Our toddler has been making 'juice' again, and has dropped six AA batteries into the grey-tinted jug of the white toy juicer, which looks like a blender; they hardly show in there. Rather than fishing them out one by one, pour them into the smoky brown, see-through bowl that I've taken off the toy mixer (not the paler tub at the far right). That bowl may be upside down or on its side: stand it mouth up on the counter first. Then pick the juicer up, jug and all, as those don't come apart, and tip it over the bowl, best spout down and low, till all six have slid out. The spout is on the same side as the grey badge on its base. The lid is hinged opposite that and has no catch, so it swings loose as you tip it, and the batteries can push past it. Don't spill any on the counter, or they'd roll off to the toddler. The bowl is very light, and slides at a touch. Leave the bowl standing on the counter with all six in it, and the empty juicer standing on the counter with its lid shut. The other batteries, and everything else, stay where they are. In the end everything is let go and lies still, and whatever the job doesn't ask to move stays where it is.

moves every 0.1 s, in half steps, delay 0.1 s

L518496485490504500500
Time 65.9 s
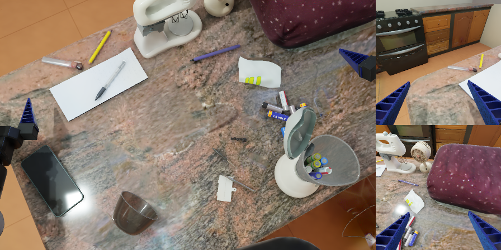C575 R581668342450560562579502561104e630641238 L398697318499527596600500501104e422683189

L537492471480510500500
L547482463473514502500
L550482458470514504500
L552478458470514506500
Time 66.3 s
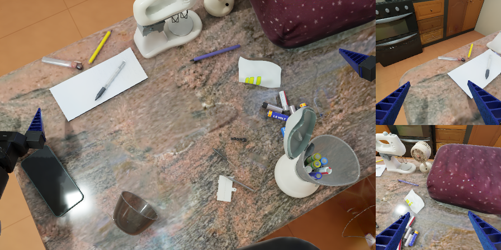C575 R581668342450560562579502561103e630641238 L406697311506543590600499494104e419680188

L552478458472514506500
L554480459472516506500
L556484459470516506500
L556482459470516508500
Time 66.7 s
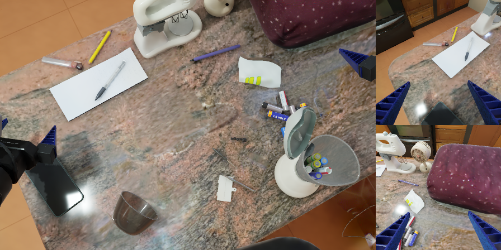C575 R581668342450560562579502561103e630641238 L417694302513562578599499485104e411674190

L556482459472516508500
L556484459472516508500
L554486459471516510500
L554488459471516510500
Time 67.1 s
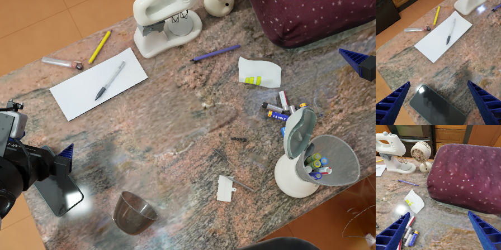C575 R581668342450560562579502561103e630641238 L428691293517578560597499475104e404666198

L554490459471516510500e467436554
L554494459471516512500e471430557
L551498456470516514500
L555502455470518514500
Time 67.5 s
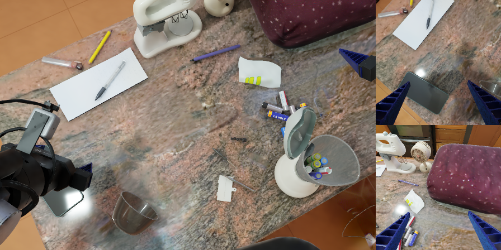C575 R581668342450560562579502561103e630641238 L439690283516590540594499465104e400655210

L555502457472516514500e505452571
L557504457472516514500e509448570
L548504457472516516500
L552504458472516516500
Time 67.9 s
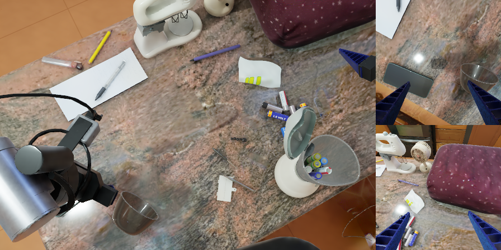C575 R581668342450560562579502561103e630641238 L450691274510598519589499454104e402646224

L552502458474516517500e531434574
L547502461476514517500e536440567
L538504469480512516500
L530504474483510513500
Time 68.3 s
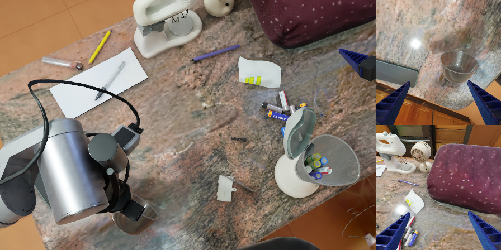C575 R581668342450560562579502561103e630641238 L461691265500600500584500446104e408636238

L516502485490506506500e518468522
L512500490494504507500e515466518
L511500488492504508500
L517502487492504507500
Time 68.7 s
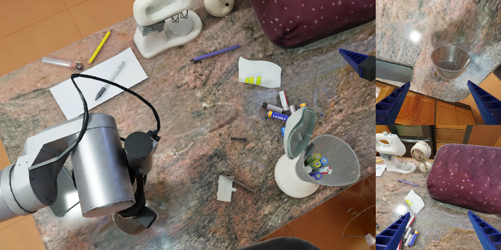C575 R581668342450560562579502561103e630641238 L465692261494599491581500441104e413630244

L512500490493502505500e515472516
L512500490493504503500e513462513
L508500493497502505500
L508502492495502505500
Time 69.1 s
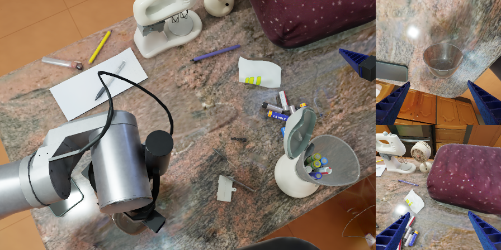C575 R581668342450560562579502561103e630641238 L468692259491599487580500440104e417626248

L510502490495504505500e518472512
L505500495e509470506
hold
hold
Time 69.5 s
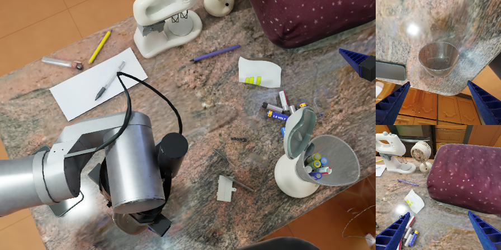C575 R581668342450560562579502561103e630641238 L470692258488598485579500438104e419623250

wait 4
L498522498
L497542495
L494554489
L496556489e498498500
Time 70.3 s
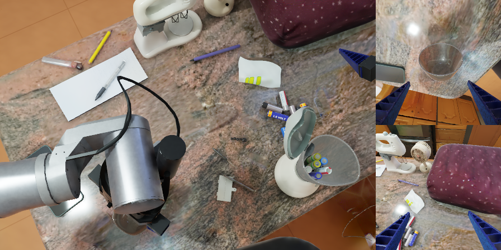C575 R581668342450560562579502561103e630641238 L469698258488598486579501439104e419625249

L498554489498504500500e500490500
L492542492
L495534493
L499520494
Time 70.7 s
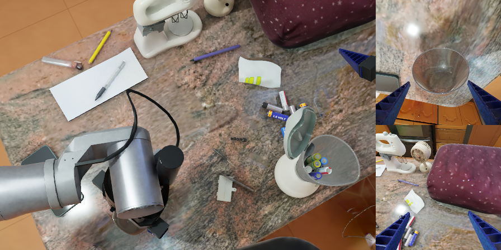C575 R581668342450560562579502561103e630641238 L468707256488598485579500438104e419625249

L501516494
L501518496e503496503
L501520494e503496503
L498516498
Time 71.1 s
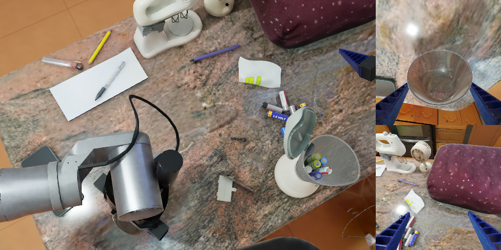C575 R581668342450560562579502561103e630641238 L468711255488598485578500438104e419627249

L500516498
L501516496
L501516496
L500510498500502500460
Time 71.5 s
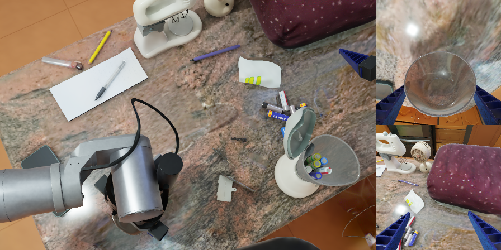C575 R581668342450560562579502561103e630641238 L467713255488598485578500438104e419627249

L502504498500502500460
L502500498500502500460
L502500498500500500460
L502500498500500500460
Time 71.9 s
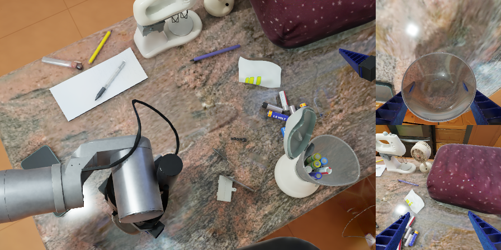C575 R581668342450560562579502561103e630641238 L467714255488598485578500438085e419628249

L502500498500500500460
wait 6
L502480502508500492490
L503458505518500485490
L509458523527500479490
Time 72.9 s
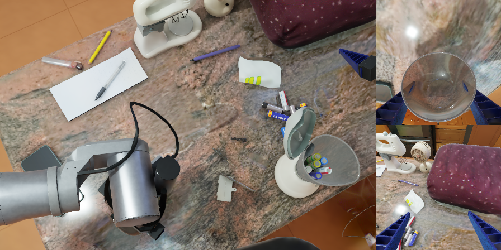C575 R581668342450560562579502561103e630641238 L468712255491599489578500438085e417626247

L522468538530502476490
L528482547528500477490
L533492554528500477490
L535496557528500477490
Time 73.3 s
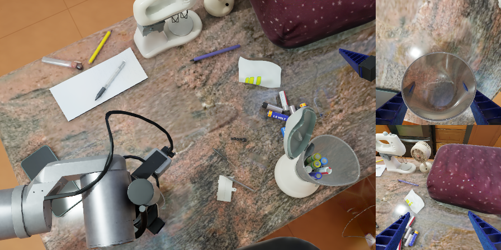C575 R581668342450560562579502561103e630641238 L473706263508599509578500437085e409623240

L535496557528500477490
L535496557528500477490
L533498556528500477490
L533502556528500477490e485542476
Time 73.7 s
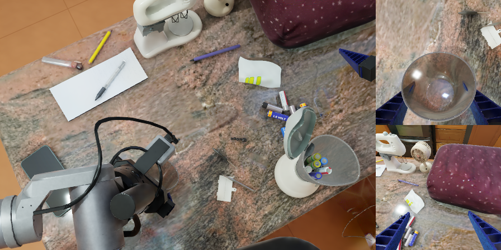C575 R581668342450560562579502561103e630641238 L481706276524592529577500436085e405626236

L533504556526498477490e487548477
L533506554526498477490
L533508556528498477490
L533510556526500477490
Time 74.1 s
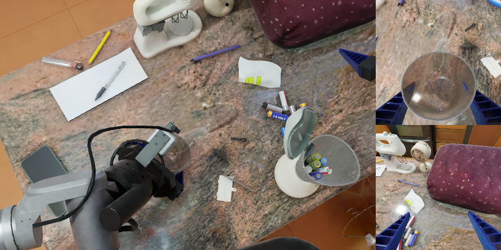C575 R581668342450560562579502561103e630641238 L489706289540577550577501437080e403636232

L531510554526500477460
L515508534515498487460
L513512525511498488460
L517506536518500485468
